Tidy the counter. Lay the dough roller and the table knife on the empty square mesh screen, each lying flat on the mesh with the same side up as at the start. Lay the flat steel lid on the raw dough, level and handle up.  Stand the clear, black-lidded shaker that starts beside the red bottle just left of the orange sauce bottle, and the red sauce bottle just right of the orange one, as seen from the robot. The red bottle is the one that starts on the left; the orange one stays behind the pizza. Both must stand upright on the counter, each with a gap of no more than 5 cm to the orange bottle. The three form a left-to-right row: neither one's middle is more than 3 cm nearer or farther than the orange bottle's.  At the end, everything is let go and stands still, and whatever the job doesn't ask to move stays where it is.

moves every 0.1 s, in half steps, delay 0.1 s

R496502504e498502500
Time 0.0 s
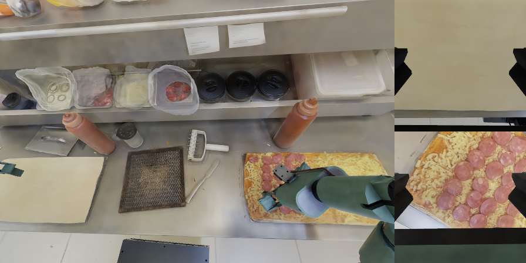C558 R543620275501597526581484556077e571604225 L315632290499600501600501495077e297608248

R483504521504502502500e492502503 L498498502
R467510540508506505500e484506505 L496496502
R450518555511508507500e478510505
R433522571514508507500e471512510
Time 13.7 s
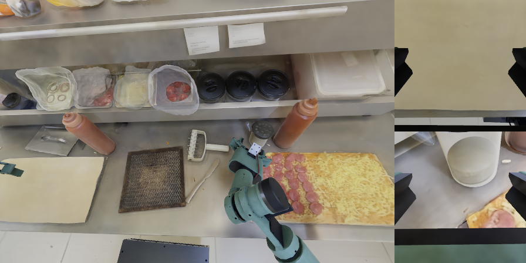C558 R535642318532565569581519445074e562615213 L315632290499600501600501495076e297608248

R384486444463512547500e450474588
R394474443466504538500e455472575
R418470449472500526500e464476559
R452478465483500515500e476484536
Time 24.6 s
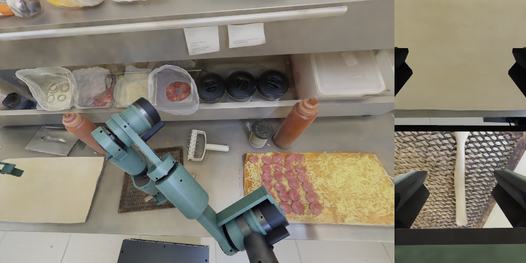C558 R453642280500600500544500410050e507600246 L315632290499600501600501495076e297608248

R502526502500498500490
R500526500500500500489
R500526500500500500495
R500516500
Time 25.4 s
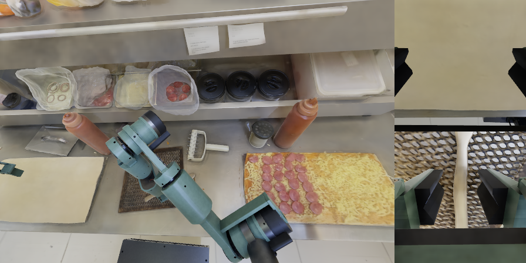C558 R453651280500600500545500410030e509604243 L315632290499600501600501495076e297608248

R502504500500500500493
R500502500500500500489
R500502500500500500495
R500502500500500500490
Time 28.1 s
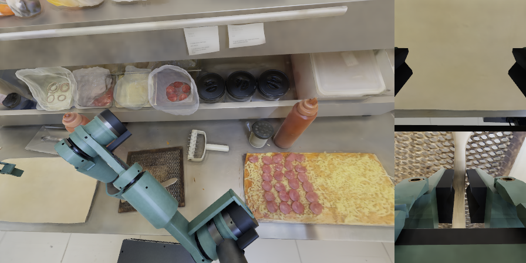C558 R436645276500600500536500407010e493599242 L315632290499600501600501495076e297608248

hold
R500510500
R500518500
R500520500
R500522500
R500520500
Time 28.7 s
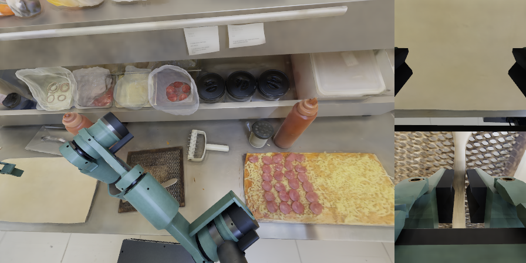C558 R436648276500600500536500407010e493600241 L315632290499600501600501495076e297608248

R500518498
R500516500
R500514500e510500505
R500506500500500500516e511498507
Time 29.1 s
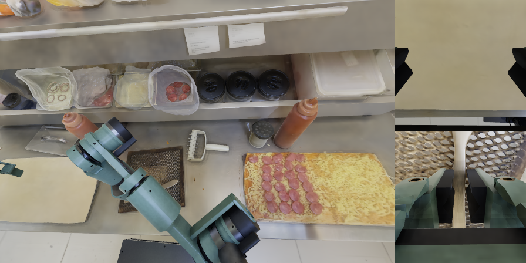C558 R436652276500600500536500407010e494601240 L315632290499600501600501495076e297608248

R502502500500498500516
R502500500500500500515
R500500500500500500505
hold
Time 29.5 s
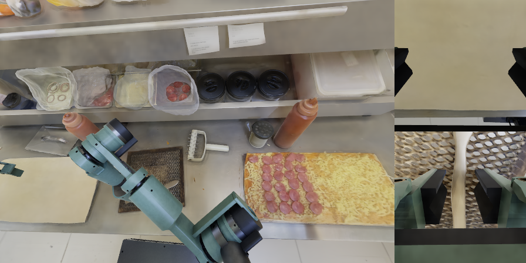C558 R436652276500600500536500407025e495601241 L315632290499600501600501495076e297608248

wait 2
R500490500500500500506
R500478500500500500506
R500474500500500500513
R500474500500500500510
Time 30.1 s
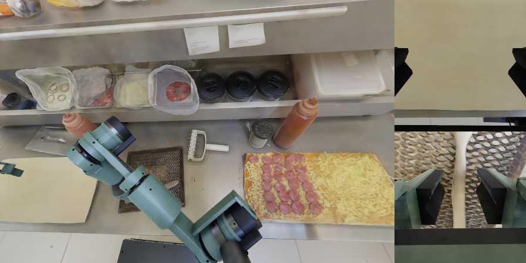C558 R437649276500600500537500407030e495600242 L315632290499600501600501495076e297608248

R500474500500500500518
R498474500500500500513
R498474500500500500521
R500474500500500500515
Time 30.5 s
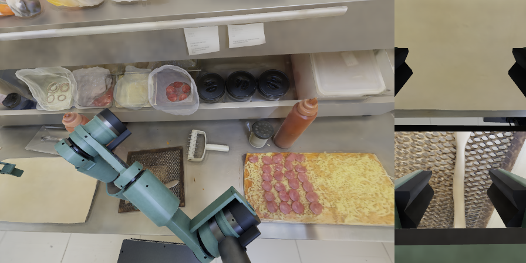C558 R437644276500600500536500407050e494598244 L315632290499600501600501495076e297608248

R500476500500500500523
R500474500500500500516
R500486500500500500511
hold
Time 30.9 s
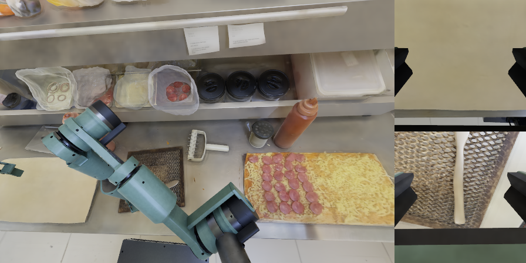C558 R437639276500600500536500407073e493596245 L315632290499600501600501495076e297608248

hold
hold
R505498510500502502500e504500502
R522496533498508504500e514500505
R548496563497516508500e529502510
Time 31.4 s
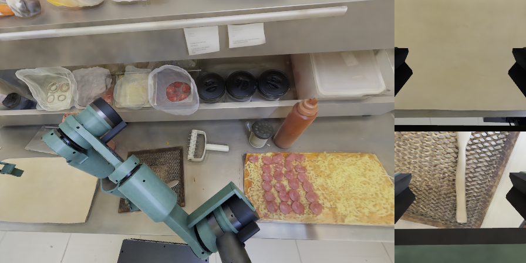C558 R437638278499600500535500406074e494595246 L315632290499600501600501495076e297608248

R574496587497522512500e543504511
R599498604497528514500e553504515
R625502608499532514500e561502514
R643504603499532512500e565502514
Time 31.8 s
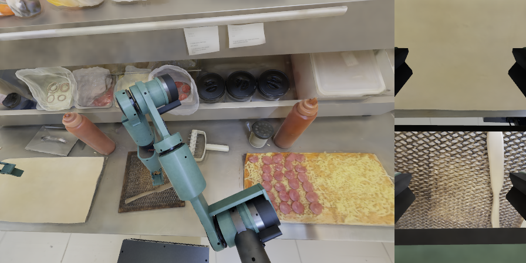C558 R455637298489599499518501402074e503596249 L315632290499600501600501495076e297608248

R652508590497532510500e565498514
R651510572499530510500e563498510
R634510553501524508500e554500504
R607510537500518504500e542498505
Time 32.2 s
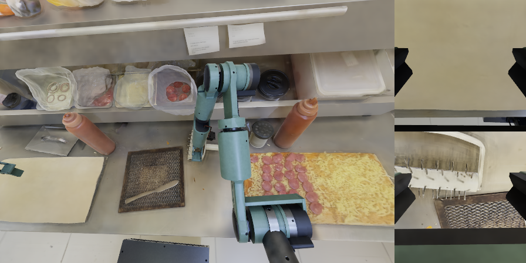C558 R486639316482598501496500400074e516596251 L315632290499600501600501495076e297608248

R563506520498512504500e526498502
R524502506e510498501
R504500502
hold
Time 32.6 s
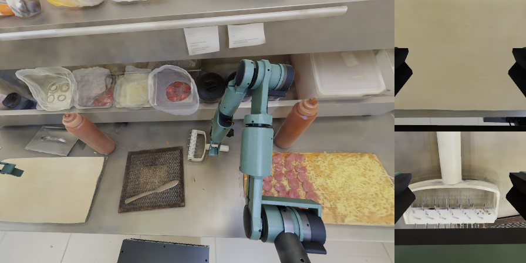C558 R498640319479598502489499401074e521595252 L315632290499600501600501495076e297608248

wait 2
R502508504500498500493
R505518508500496500493
R503520510500496500487
R503520510500498500492
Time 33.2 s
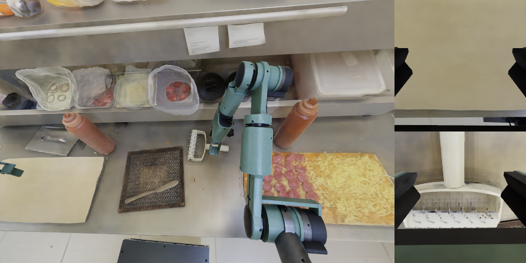C558 R498642320479598501491499400066e521595252 L315632290499600501600501495076e297608248

R503520508500498500489
R502520506500498500493
R502522502500500500489
R500524500500500500494
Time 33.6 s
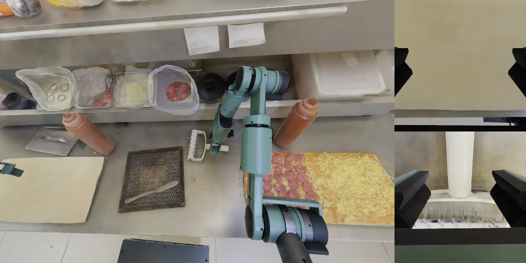C558 R499646322479598501492499400051e522596252 L315632290499600501600501495076e297608248

R500514500
R500512500500500500494
R498516500500500500494
R500514500
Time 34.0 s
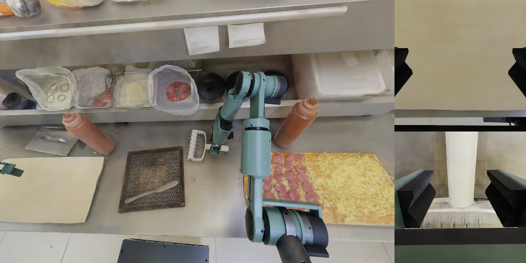C558 R499650322479598501492499400042e522597251 L315632290499600501600501495076e297608248

R500506500500500500460
R500502500500500500461
R500500500500500500473
R500500500502500500477
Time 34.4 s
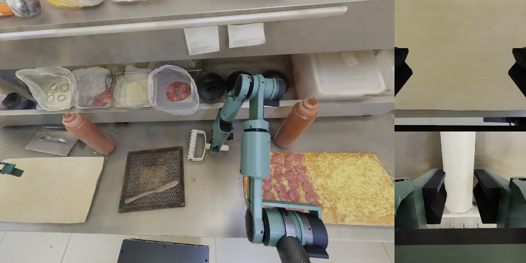C558 R499651322479598501492499400023e522597250 L315632290499600501600501495076e297608248

R500500500500500500477
R500500500500500500477
R500488498
R500478494
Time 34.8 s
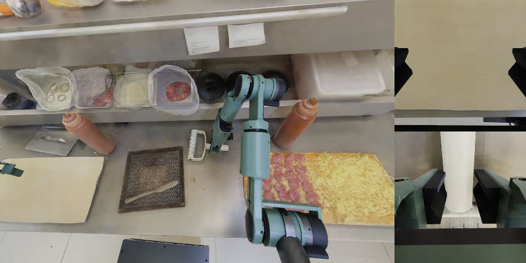C558 R499651322479598501492500400023e522597250 L315632290499600501600501495076e297608248

R500476494
R500476494
R500474494
R500474494
